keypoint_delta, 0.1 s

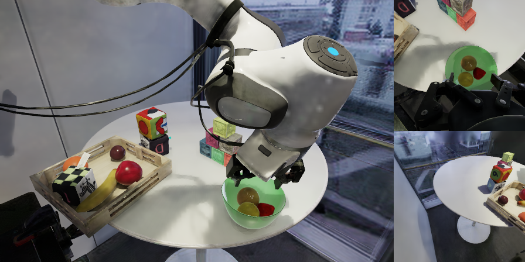R 134 364 407, -5 91 40, 100 7 -2, 88. Camera 483, 0 48 88, 100 0 0

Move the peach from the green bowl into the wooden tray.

R504504502498499500498501499
